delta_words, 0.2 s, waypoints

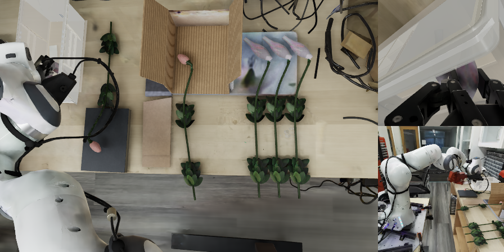R -543 814 253, -25 91 33, -65 10 -76, 29. Camera 865, -15 98 12, 99 15 0

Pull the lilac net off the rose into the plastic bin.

R right 0 tipaway 0 open 1
